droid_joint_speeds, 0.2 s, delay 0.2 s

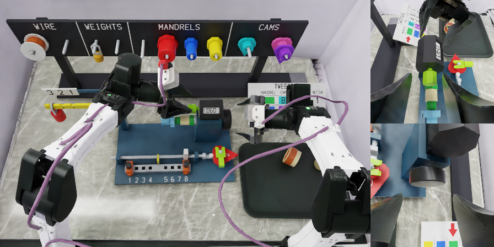R joints -3 101 73 -38 -61 -96, 402 -196 150, 24 87 -44, 88 1 48, 85. L joints -23 114 92 -1 63 23, 416 -31 238, 2 -98 -18, -100 -1 -4, 52. Camera -24 5 951, 46 -3 -89, -2 -100 3

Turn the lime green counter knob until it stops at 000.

[0.00, 0.00, 0.00, 0.00, 0.00, 0.00, 0.00, 0.00, 0.01, -0.02, 0.01, 0.00, 0.02, 0.39]
